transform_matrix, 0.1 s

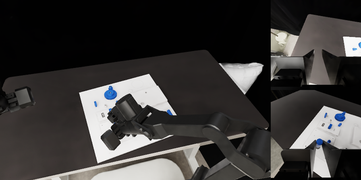R 292 -26 80, 56 42 -71, 60 -80 0, 12. L 370 318 201, 58 12 -81, 21 -98 1, 22. Camera -122 -4 708, 67 -16 -72, -23 -97 0
right matrix: 0.569 0.603 0.560 0.292 0.429 -0.798 0.423 -0.026 0.702 -0.001 -0.712 0.080; gripper: 0.012
left matrix: 0.789 0.215 0.576 0.370 0.178 -0.977 0.121 0.318 0.589 0.007 -0.808 0.201; gripper: 0.022

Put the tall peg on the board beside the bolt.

right matrix: 0.569 0.602 0.560 0.292 0.428 -0.798 0.424 -0.026 0.702 -0.002 -0.712 0.075; gripper: 0.006
left matrix: 0.789 0.216 0.576 0.370 0.178 -0.976 0.122 0.318 0.589 0.006 -0.808 0.201
